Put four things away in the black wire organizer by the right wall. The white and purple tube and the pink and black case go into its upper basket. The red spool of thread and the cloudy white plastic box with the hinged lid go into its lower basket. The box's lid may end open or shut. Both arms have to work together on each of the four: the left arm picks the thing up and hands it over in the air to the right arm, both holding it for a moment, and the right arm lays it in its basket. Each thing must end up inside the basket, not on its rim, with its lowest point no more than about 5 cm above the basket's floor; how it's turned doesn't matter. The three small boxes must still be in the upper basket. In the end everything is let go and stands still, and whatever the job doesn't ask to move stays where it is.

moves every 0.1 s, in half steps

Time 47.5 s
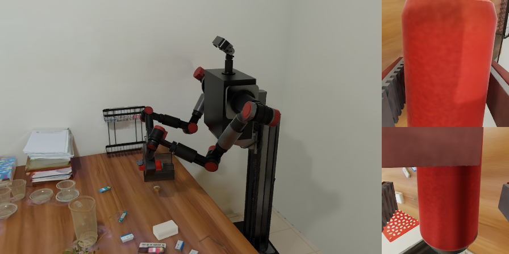C520 R451692642514571431483570569069e500670715 L443696641480570569483428568043e523667595 E494551

R507526473
R502514486500500500460
R501504496500500500460
R500500500500500500460
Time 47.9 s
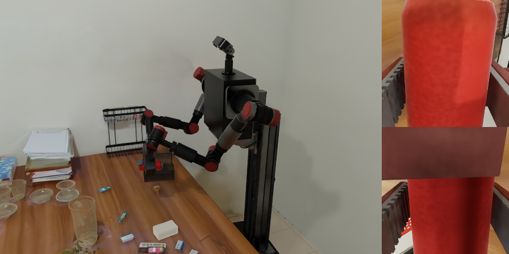C520 R451695639514571431483570569046e501670714 L443696641480570569483428568043e523667595 E494551

R500500500500500500460
R500500500500500500460
R500500500500500500460
R500500500500500500460
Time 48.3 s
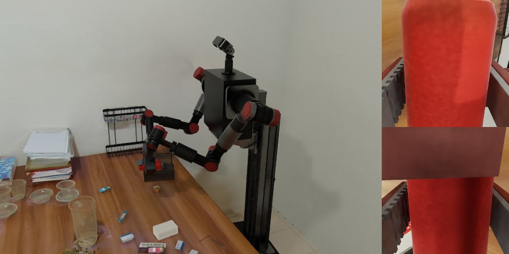C520 R451695639514571431483570569045e501670714 L443696641480570569483428568043e523667595 E494551

hold
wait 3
L500500500500500500528
L500500500500500500528
L500500500500500500523
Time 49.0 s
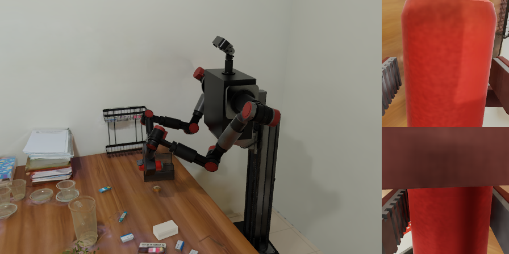C520 R451695639514571431483570569045e501670714 L443696641480570569483428568064e523667595 E494551

L500500498500500500511
hold
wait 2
L504486487
L509472473
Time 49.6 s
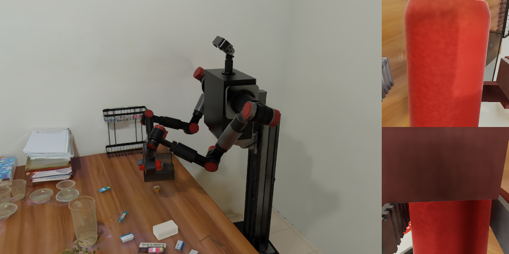C520 R451695639514571431483570569045e501670714 L443694639480570569483428568070e523667594 E494551

L515462444496498497500
L523456421492496497500
R492494521506500503490 L526500403479494492500
R483490540513500504490 L530548393468490487500
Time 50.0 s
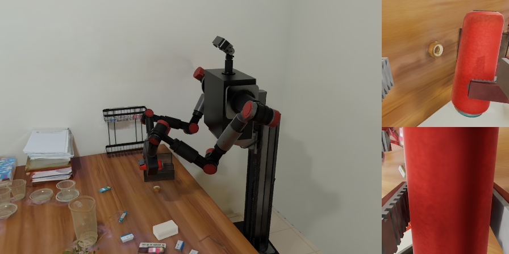C520 R451695642513573433482568571045e499670715 L448691621481578560477437574070e522668588 E494551

R468484572523498508490 L532564394464488484500
R455476598529498509490 L531568396464488484500
R449472611535498510490 L532568394464488484500
R446470619537498512490 L532568394464488484500
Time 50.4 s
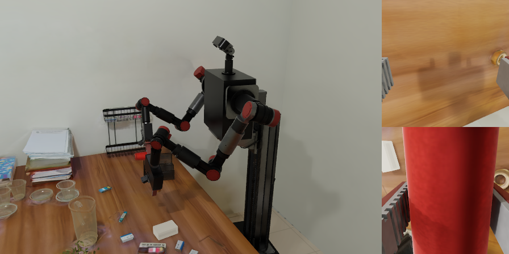C520 R442690663509587452476549584045e486667720 L454705598486593535463463585070e525671579 E494551

R443468622536498514490 L531568396464490486500
R443468622537500512490 L531570398466490486500
R443472624537500512490 L528568405468488487500
R445476623537498512490 L527564413472490487500
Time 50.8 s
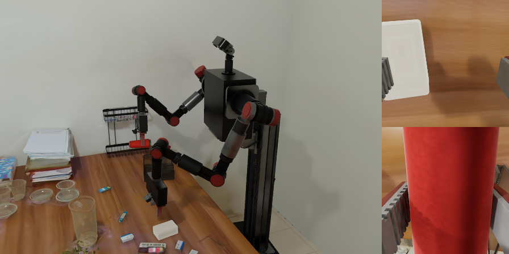C520 R430684689501598478472521593045e472662730 L461721577495599510454489588070e528674572 E494551

R443490624538498512490 L521546437479494490500
R443504626538500512490 L515530458485496493500
R443516626537500512490 L508516479492498497500
R445524623535498512490 L501504496
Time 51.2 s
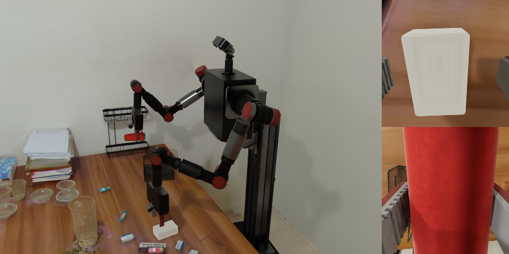C520 R418686716492599506469492595045e464660743 L463726569499600501451499587070e530674569 E494551

R447528623535500512490
R447530623535500512490
R447530623535498510490
R447530621535500510490
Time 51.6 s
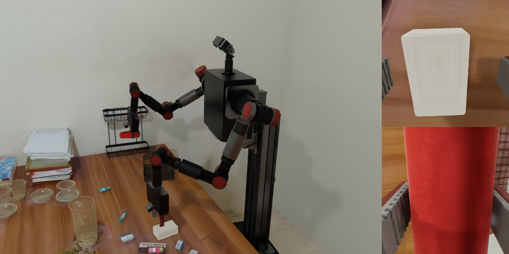C520 R406692743483593531470465589045e463661757 L463727569499600501451499587070e530674569 E494551

R442540616533500511490
R439550610531498509490
R437564601525500506490
R433572588519500505490
